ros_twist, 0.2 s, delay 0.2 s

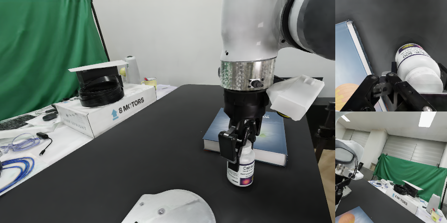R 378 100 62, -1 1 -100, 25 97 1, 56. Camera 327 419 326, 54 -74 -40, -83 -54 -12

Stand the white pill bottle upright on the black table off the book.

twist: {linear: {x: -0.001, y: -0.003, z: 0.003}, angular: {x: 0.00, y: 0.00, z: 0.00}}
gripper: {position: 0.017}
